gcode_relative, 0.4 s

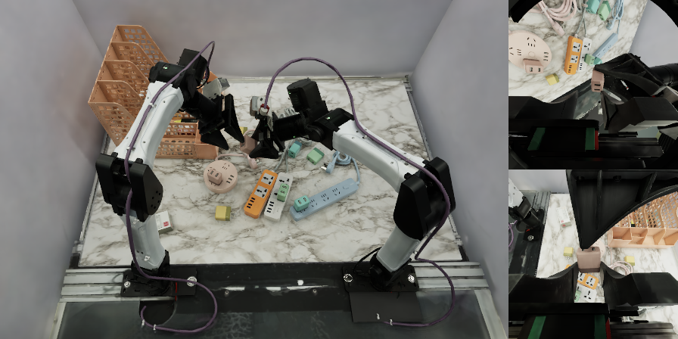R 307 40 223, 2 91 -41, 100 -1 3, 41. L 310 95 247, 0 -64 -77, -2 -77 64, 50. Camera -180 46 948, 50 -1 -87, -2 -100 0

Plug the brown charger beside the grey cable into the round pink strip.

T1 G91 G1 X0.2 Y-0.1 Z-0.5 A-0.2 B0.0 C-0.3 S0.0
T2 G91 G1 X0.2 Y1.1 Z-0.5 A0.3 B0.0 C0.1 S49.7
